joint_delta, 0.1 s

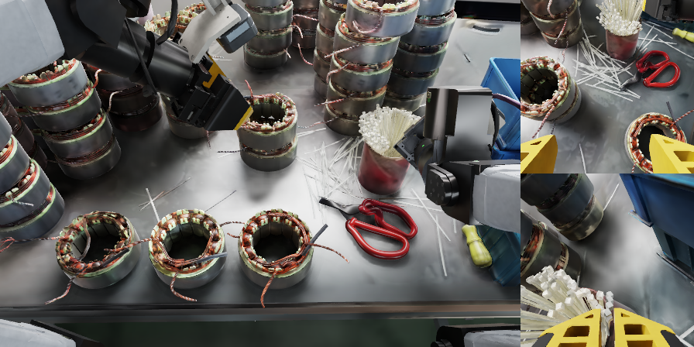R joints 2 68 27 9 19 44, 342 -272 128, 82 -29 -49, -54 -70 -47, 4. L joints -18 78 75 -49 33 34, 297 36 259, 33 -68 -65, -90 -44 1, 58. Camera -93 -2 539, 67 1 -74, -1 -100 -2

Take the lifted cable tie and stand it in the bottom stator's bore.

R500498499504500500496 L500500500500500500501
